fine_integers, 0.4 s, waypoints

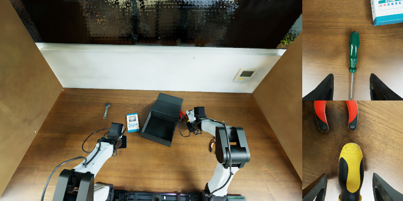R 430 -236 21, 44 -1 -90, 34 -92 18, 57. L 282 231 67, 43 4 -90, 8 -100 0, 43. Camera -60 45 901, 62 0 -78, 3 -100 2
42996,-23619,2067,29129,5820,6768,5674,28203,23081,6658,-30430,-1204,-6850,4349

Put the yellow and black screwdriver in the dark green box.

43170,-23661,2009,29120,5740,7050,5594,28199,23082,6656,-30408,-1204,-6904,4262
